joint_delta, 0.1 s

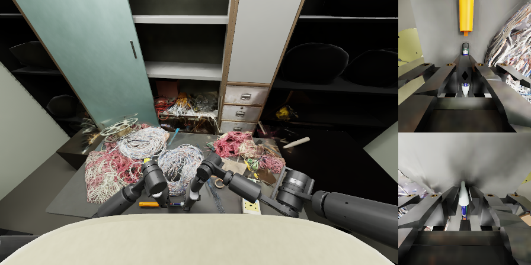R joints -51 107 34 -54 32 77 145, 386 73 21, 1 27 -96, -100 2 0, 17. L joints -100 -99 145 -99 -4 111 -147, 385 165 36, 0 -3 -100, 100 -1 0, 0. Torso joints 185. Base. Camera 115 -1 800, 73 0 -68, 0 -100 0

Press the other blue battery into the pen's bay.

R500500500500500500500483 L500501499505500495501500 B500500500
